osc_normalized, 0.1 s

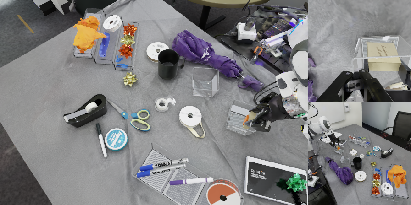R 447 50 73, 11 -31 -94, 94 35 0, 49. Camera 902 52 777, -31 -34 -89, -74 67 0

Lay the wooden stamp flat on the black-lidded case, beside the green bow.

[0.003, 0.000, 0.089, 0.007, 0.001, 0.001, 0.80]
